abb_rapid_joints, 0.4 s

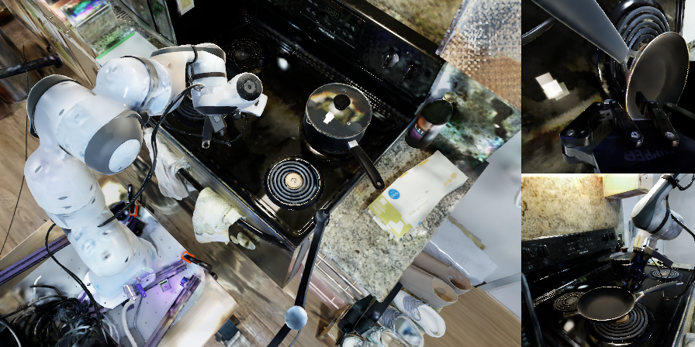R joints -7 9 13 -132 51 144 -15, 553 126 109, 17 50 -85, 29 80 52, 37. Camera 73 -473 1190, 31 28 -91, 68 -73 0
MoveAbsJ [-7.2,8.8,12.8,-132.2,50.7,144.0,-14.7], vmax, fine, tool0;
g_MoveTo 36.6;

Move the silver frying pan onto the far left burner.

MoveAbsJ [-6.5,10.7,13.6,-131.8,52.1,146.6,-15.8], vmax, fine, tool0;
g_MoveTo 36.7;
